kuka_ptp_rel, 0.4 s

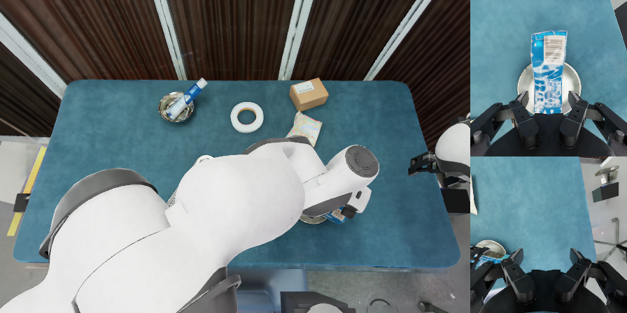R joints 2 -9 -36 -142 -7 134 -57, 382 -507 197, 0 0 -100, -29 -96 0, 85. L joints -37 33 -17 -113 16 143 12, 358 -249 46, 0 0 -100, -85 53 0, 72. Camera 179 -8 831, 38 0 -92, 0 -100 -1

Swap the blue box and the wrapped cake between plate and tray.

R: GRIP(84.9)
L: PTP_REL {A1 1.12, A2 -7.75, A3 -2.15, A4 -2.07, A5 -3.45, A6 -5.25, A7 1.56}
L: GRIP(71.7)
